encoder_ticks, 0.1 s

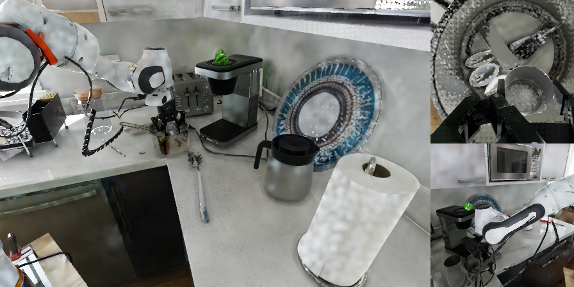R joints 16 20 -3 -102 1 127 123, 649 150 80, 8 2 -100, 92 -38 7, 54. Camera 127 -544 548, 64 56 -52, 64 -77 -3
2227,2277,2013,890,2064,3494,3452,54

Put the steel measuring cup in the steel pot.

2226,2277,2015,852,2069,3550,3450,13
